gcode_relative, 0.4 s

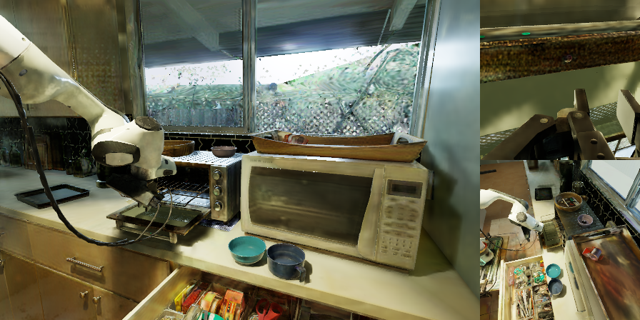R 553 83 126, 25 46 -85, -26 88 40, 28. Camera 37 -594 433, 86 48 -18, 49 -87 0

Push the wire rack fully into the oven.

G91 G1 X-0.2 Y0.0 Z-0.2
